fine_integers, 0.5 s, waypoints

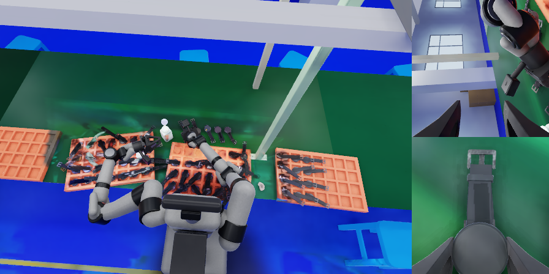R 563 126 15, 59 43 -68, 59 -81 1, 43. L 379 236 236, 48 -87 -13, -7 11 -99, 37. Camera -126 -37 1303, 46 2 -89, 9 -100 2
56299,12627,1522,-25431,-8425,-11152,4308,37938,23590,23602,-5377,20726,-18276,3702

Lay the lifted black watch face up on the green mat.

56312,12814,1668,-25381,-8422,-11183,3192,37938,23590,23603,-5388,20710,-18280,3802
